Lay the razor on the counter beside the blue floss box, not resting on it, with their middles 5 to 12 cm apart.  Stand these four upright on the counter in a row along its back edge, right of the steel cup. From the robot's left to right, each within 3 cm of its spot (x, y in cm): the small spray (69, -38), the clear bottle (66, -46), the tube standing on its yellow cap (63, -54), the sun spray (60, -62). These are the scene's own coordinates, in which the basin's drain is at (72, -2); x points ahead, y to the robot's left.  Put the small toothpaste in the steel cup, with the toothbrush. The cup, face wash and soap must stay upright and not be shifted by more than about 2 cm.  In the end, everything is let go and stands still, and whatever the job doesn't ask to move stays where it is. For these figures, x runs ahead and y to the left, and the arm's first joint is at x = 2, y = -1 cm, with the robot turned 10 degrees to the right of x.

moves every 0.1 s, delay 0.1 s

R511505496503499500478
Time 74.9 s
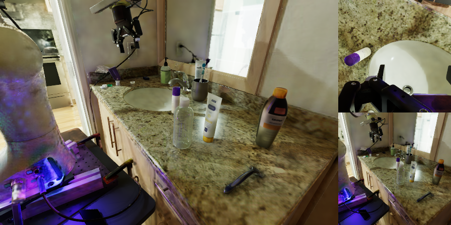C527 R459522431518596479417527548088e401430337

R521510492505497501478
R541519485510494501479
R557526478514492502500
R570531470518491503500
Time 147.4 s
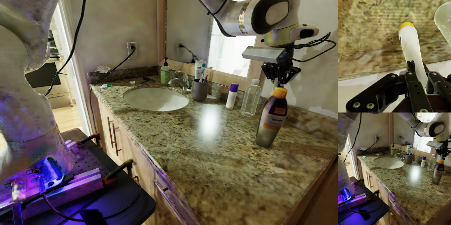C527 R604547393533594509469502595014e473459351

R508510502
R508510502
R507509501
R505506501
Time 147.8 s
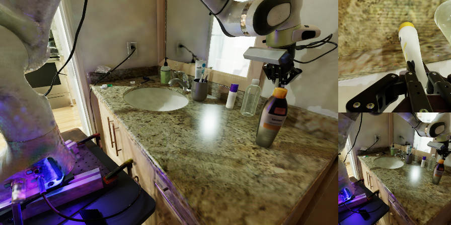C527 R606549393532594510468501595014e474461351

R502502501
R499498501
R498496501
R497496500
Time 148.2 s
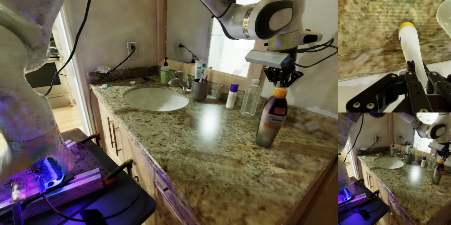C527 R607550394532594511468500595014e476463351

R497498499
R497499499
R496499498
R496499499
R497499499
R497499499
R497499499
R497499499
R497499499
R497500499
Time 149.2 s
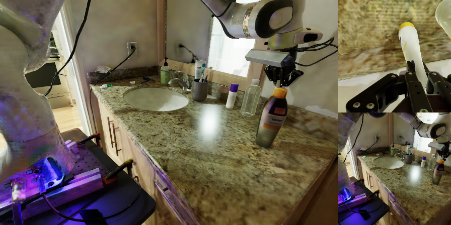C527 R607549394532594511467500595014e475462351

R497500499
R498501499
hold
hold
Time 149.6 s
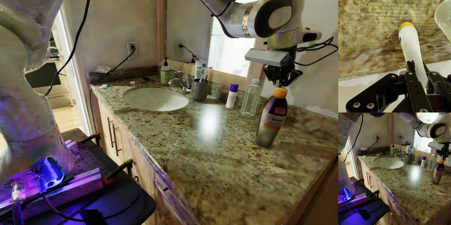C527 R606550394532594511467500595014e475462351

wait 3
R501503499
R501506500
R501508500
R502509501
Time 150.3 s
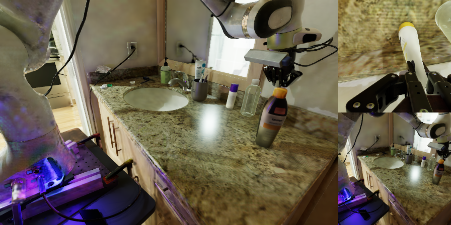C527 R606551393531595510467500595014e475462351

R503508502
R504508502
R505507502
R505506502
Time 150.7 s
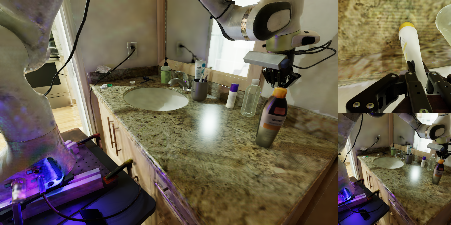C527 R605552393531595510467500595014e475462351

R506505503501500498528
R506504503501500498528
R506503503501500498528
R505504503501500498516
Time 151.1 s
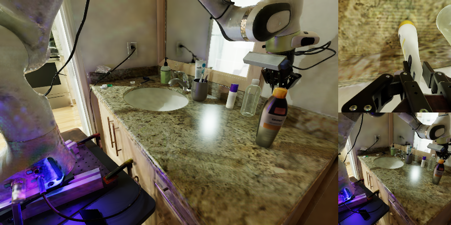C527 R605552393531594510467500595038e475462351

R504504502
R503505502
R503504501
R503503501
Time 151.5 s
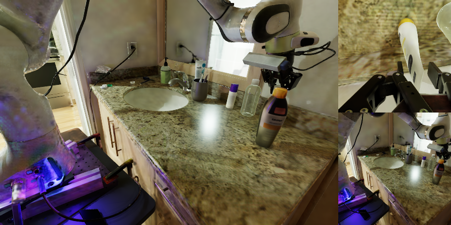C527 R606553393532594511467500595042e475462351

R503502501
R502501501
R502499501
R502499501
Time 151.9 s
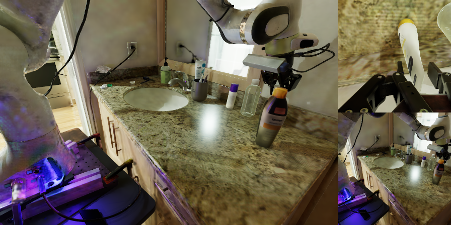C527 R606553394533594511467500595042e475462351

R498487499
R494476498
R485458491500504500500
R474444485499508501500
R463446471499520502530
R452455459499529503530
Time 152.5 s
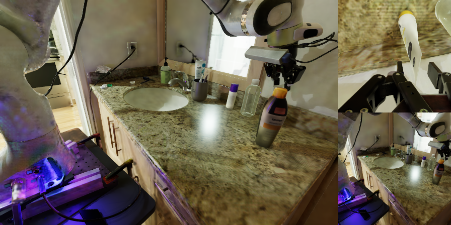C527 R606542392536593510474499597043e471457351

R446469451498537503528
R443479447497540503514
R443484446497541502500
R445485447497542502500
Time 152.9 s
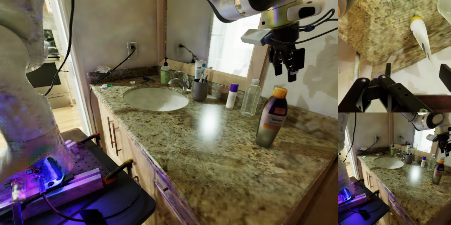C527 R596534379536593497513498599072e461447350

R447484448497540502500
R450484450497539502500
R455484456497534501500
R459486462497529501500
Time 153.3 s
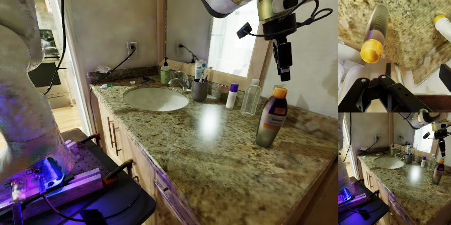C527 R586530366531594484551498586072e453441350

R465489469497522501500
R470491475497518501500
R476493482497511501500
R481494487497506501500
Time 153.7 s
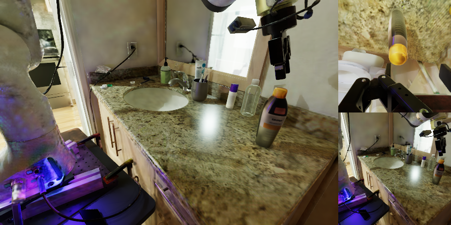C527 R581528360527594478567498574072e449439349

R483495490496503501500
R484496491496502501500
R484496492496501501500
R485495492496501501500
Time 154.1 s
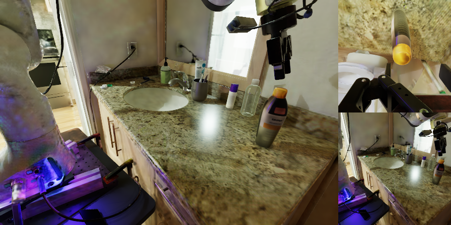C527 R580528359526594477569498573072e448439349

R486495494497501501500
R490495496
R494497498
hold
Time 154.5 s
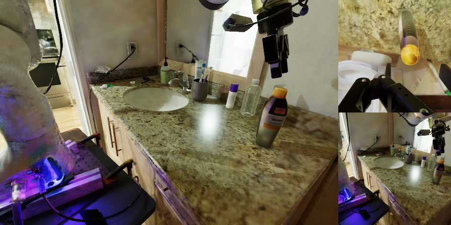C527 R576526357525593475569501572072e446438348

R502502500
R503502500
R504502501
R504502501
R504502501
R504502501
R504502501
R504502501
R504502501
R504501501
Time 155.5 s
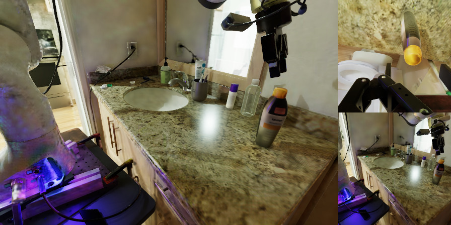C527 R576527357525593475569501572072e445437348

R504500501
R504499501
R504499501
R504499501
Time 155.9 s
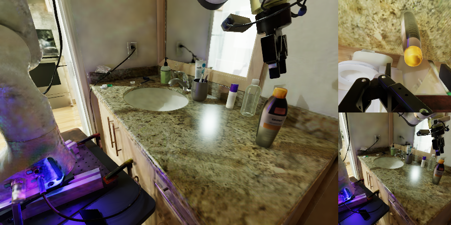C527 R576527357525593474570501572072e446437348

R503499501
R502500500
hold
hold
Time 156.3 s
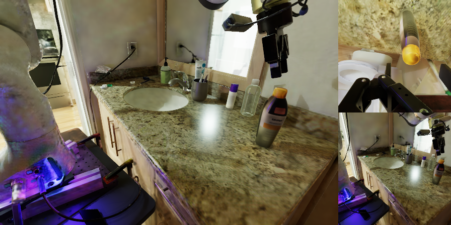C527 R577527357525593474569501572072e446438348

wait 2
R499513501500498500500
R499526502
R501541500500496500500
R501552497500496501500
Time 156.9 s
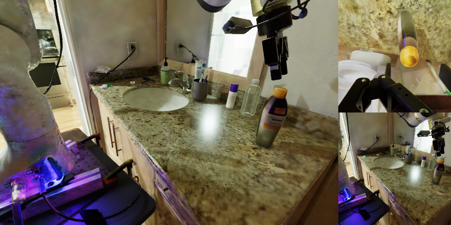C527 R578531358526593475568500573072e448439349

R502552493
R503547491
R502535490
R501524491
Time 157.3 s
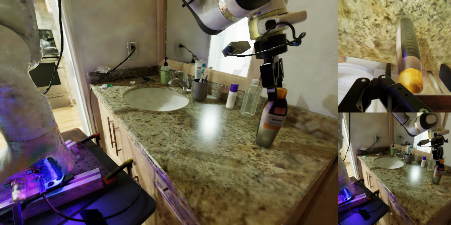C527 R580546357526593476567501575072e453442350

R499514493
R498507494
R497503496
R496501496
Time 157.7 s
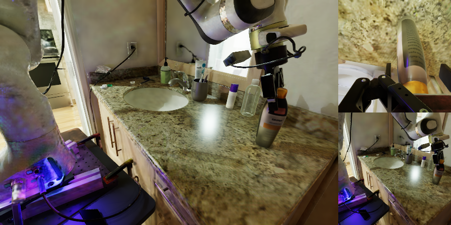C527 R581550356526593476567501575072e456444351

R496501496
R496501496
R496501496
R496501496
R496501497500500500460
R496501498500500500460
R496500500500500500460
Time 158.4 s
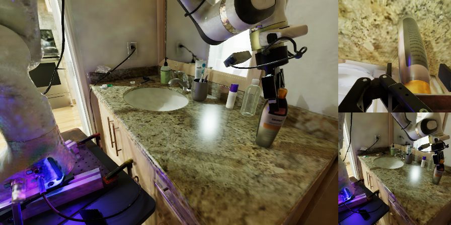C527 R581550355526593475566501575052e456444351

R496499501501500500460
R496498501501500500463
R496498501501500500464
R496498501501500500464
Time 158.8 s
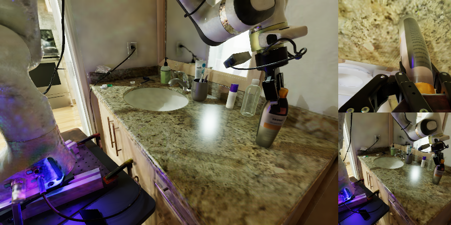C527 R581550355527593476566501575036e456443350

R496498501
R496498501
R497498501
R498499501
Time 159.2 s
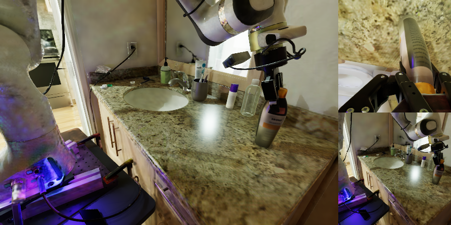C527 R580550355526593476566500575035e455443350

R500499500
hold
R502499500
R502499500
R502499500
R502499500
R502499500
R502499500
R502499500
R502499501
R502499501
R502499501
R502499501
R502499501
R501499501
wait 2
R502488501500499500490
R503476502499498500490
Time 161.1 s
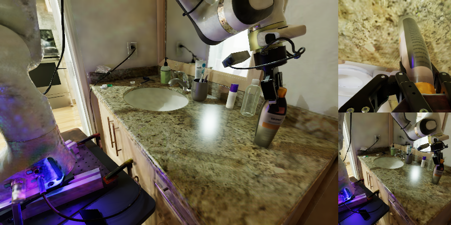C527 R580550355527593476567500575035e455443350

R517471509499488500490
R529471516499478501490
R544481523499468502490
R555491525498462502490
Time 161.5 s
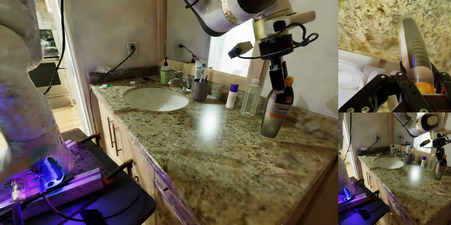C527 R586540360532593482553498585035e456444349

R566502527498459502490
R573510528498458502490
R573514528498460501490
R570515527499463501490
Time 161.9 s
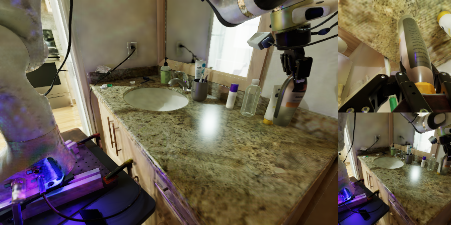C527 R602537368536593495513500599035e465450348

R560520524499469501490
R551524521499474501490
R536528514500483501490
R524529509500490501490
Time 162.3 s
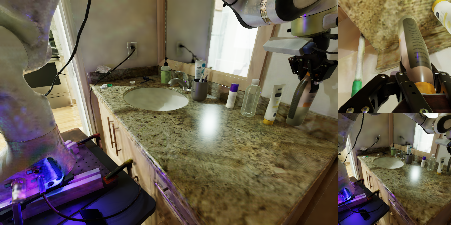C527 R616541374537593505486501599035e476462347

R514523505500495502490
R507515503500497502490
R504509503500497501490
R502507502
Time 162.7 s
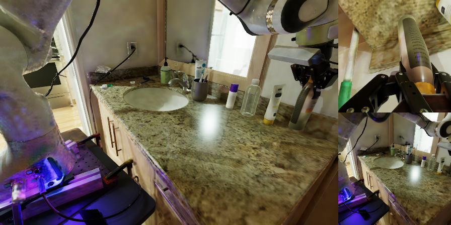C527 R620545375536593506483500599035e480468347

R501507502
R501508501
R501508501
R502507501
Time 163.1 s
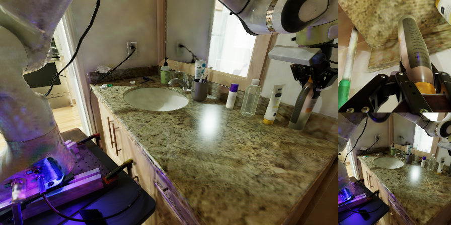C527 R619545375536593506481501598035e480468347

R502505500
R502502500
hold
hold
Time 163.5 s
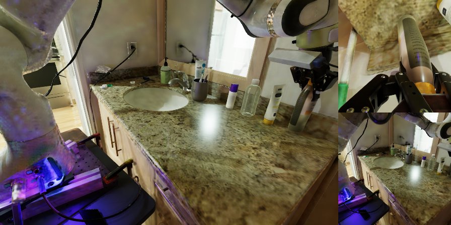C527 R620547375535593507481500598035e481469347

R499498501
hold
hold
hold
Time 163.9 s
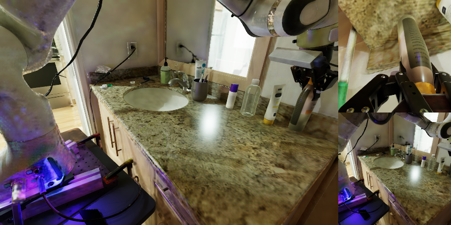C527 R620547376535593507481500598035e481470347

hold
R499503499
R499506499
R499508499
R499511499
R499511499
R500510499
R500507499
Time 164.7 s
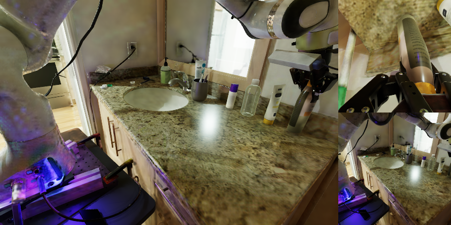C527 R620549375534594507481500598035e481470347

R501505499
R501503500500500499527
R501502500500500499527
R501502500500500499527
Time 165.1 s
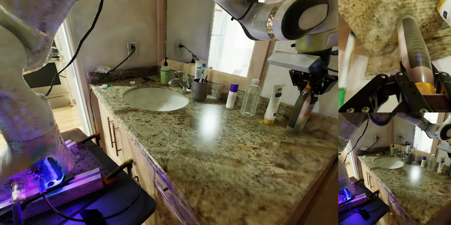C527 R620550375534594507481500598044e482471347

R501502500500500499517
R501502500500500499505
R500503499
R500503499
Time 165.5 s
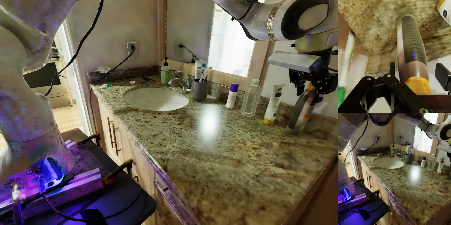C527 R620549376535593507481500598062e482471347

R499504499
R499504499
R499503499
R499502499
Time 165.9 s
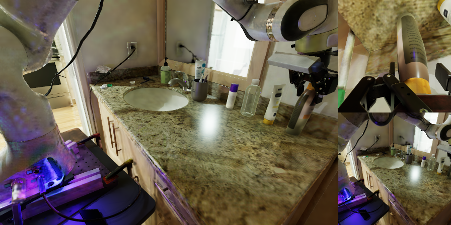C527 R620550376535593507481500598062e482471347

hold
R495488498
R491477497
R484457496
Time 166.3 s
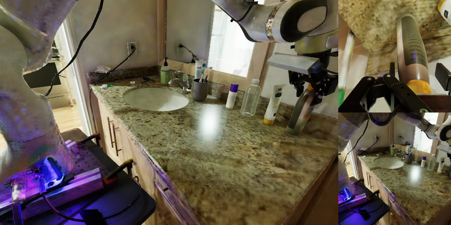C527 R620550376535593507481500598062e481469347

R475441495
R469436494499500502526
R464438494499500503526
R466451495499500503524
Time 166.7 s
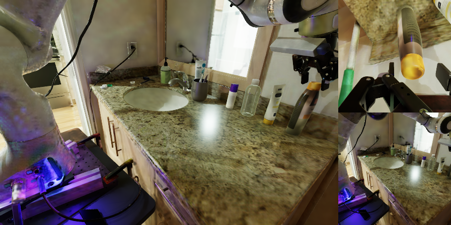C527 R618534374538592507481500598078e476463346

R470464496499500503510
R477481497499500504500
R482492498499500504500
R487498499500500503500
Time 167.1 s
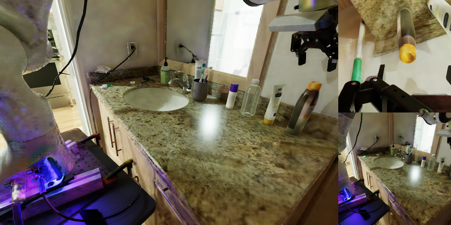C527 R613525374537593506481501598087e471456346

R489499499
R490498499
R491496499
R491495500
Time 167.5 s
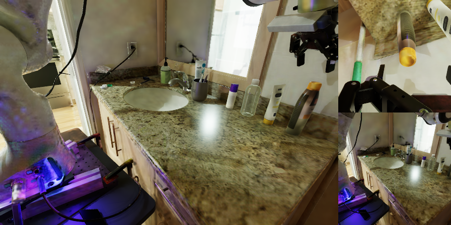C527 R612526373537593506481501598087e471456345

R492496500
R494497501
R496499500
hold
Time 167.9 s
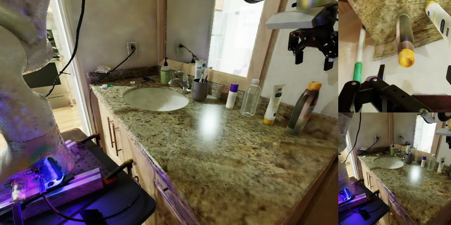C527 R610524373535593507481500598087e470454345

R501502500
R502502500
R503501500
R503500500
